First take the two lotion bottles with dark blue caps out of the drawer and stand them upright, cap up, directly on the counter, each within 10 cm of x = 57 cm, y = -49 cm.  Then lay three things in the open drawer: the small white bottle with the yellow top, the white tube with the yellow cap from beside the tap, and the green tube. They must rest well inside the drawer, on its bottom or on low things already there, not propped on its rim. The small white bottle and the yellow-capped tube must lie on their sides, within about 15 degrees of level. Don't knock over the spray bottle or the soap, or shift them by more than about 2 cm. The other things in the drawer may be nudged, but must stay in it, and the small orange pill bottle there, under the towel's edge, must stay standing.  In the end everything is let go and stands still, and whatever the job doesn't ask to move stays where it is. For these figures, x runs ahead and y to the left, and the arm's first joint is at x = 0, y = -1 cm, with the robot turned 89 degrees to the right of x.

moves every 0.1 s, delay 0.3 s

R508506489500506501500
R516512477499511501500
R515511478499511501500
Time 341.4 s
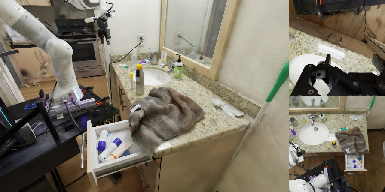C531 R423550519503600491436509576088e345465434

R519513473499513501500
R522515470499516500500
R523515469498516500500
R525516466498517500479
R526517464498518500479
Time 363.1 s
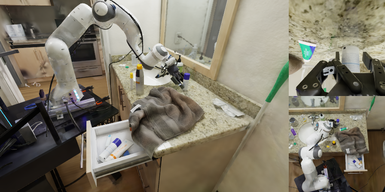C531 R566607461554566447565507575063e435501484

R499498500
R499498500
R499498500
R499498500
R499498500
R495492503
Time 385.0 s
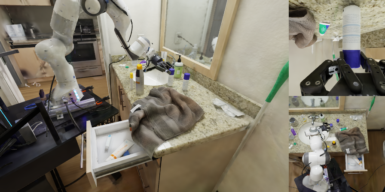C531 R544586474567536435570501572038e428483462

R504504500498501497490
R503504500498501497490
R503504499
R503504499
R503504499
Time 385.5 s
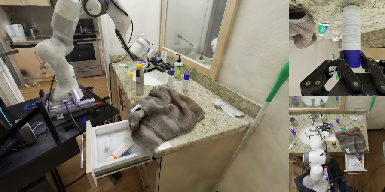C531 R545587475567535435570501572038e429484462

R502504499
R502504500
R501504500
R500504500
R500504500
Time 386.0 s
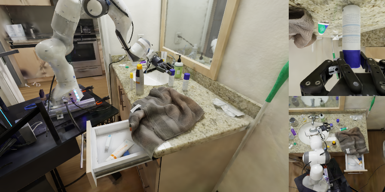C531 R545587474567533434570500571038e429485463

R499504500
R499504500
R499501500
R499499500
R499499500501500501525
R499499500501500501525
R499499500501500501525
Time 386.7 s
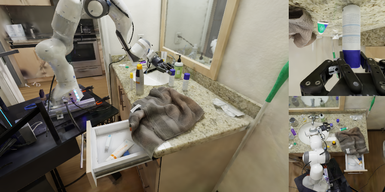C531 R546587474568532433570500571038e430486463

R499498500501500501518
R500496500501500501509
R500495500
R500495500
R499496500
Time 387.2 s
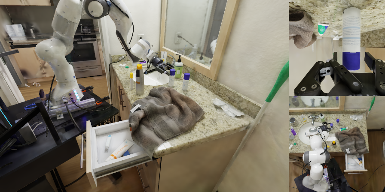C531 R546588474567532433570500571063e430486463

R498497499
R497497499
R497498498
R496498499
R492494504
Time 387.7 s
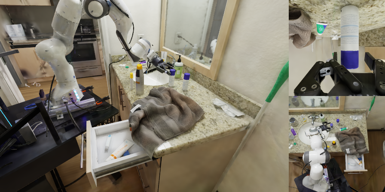C531 R546587475568532434570500571063e430486463

R488490508
R483485514
R479481516
R478479521498496500500
R479479524498494501500
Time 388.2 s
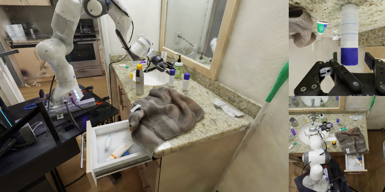C531 R545585477567534434570500571063e428484463

R481481530498489502500
R484484534498485504500
R488487538498481505506
R491488541498478506506
R493488543498475506506
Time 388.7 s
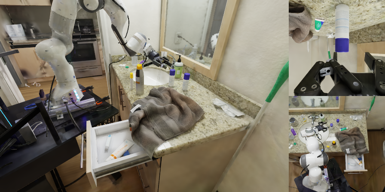C531 R539579488572537441563502578063e422478464

R495489543498474505500
R496489543498474505500
R496490543498474505500
R496490544498474505500
R496491544498474505500
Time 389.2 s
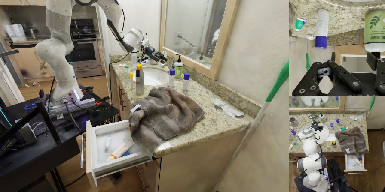C531 R536576504581544462540506591070e416473464

R496491544499474506500
R498491545499474506500
R501490546499474505500
R503490547499474505500
R503492547499474505500
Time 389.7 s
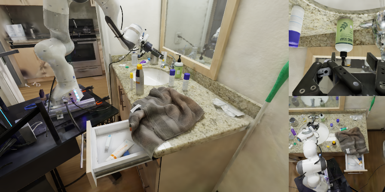C531 R533573523584554493504508600070e412471463

R504494548500474505500
R505498549500475506500
R506501550500475507500
R507503548501477508500
R508504543501480507500
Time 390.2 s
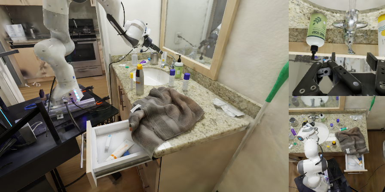C531 R530567539578560517473508596070e413471461

R509506536501483506500
R508508524500488504500
R507509521500490503500
R506508518500492503500
R505508517501493503500
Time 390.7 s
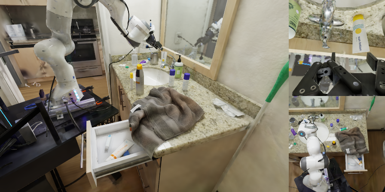C531 R529564554565566537447504585070e419475460

R505508515501494503500
R505509514501494503500
R505509513500494503500
R505509512500495503500
R505510511500496503500
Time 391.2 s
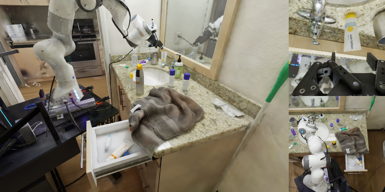C531 R529564560559568544438503578070e423479458

R506511508499498503500
R506511505499499503500
R506511503499500503500
R506511501498501502500
R506512500498502502500
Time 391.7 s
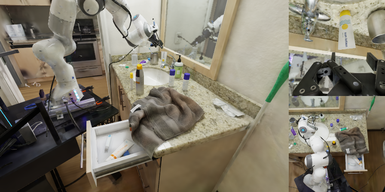C531 R529563564555568549433501574070e426481456

R505511500498502502500
R505509501
R503506502
R502504502
R501501502
